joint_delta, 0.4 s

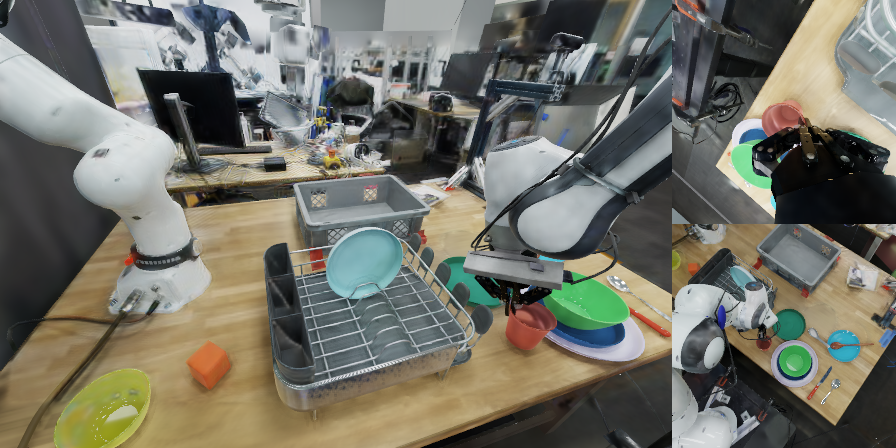R joints 30 27 -12 -133 -3 145 73, 428 107 83, -21 -21 -95, 77 57 -30, 5. Camera 170 565 528, 81 -24 -54, -27 -96 2

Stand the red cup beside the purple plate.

R481522516506522530471495
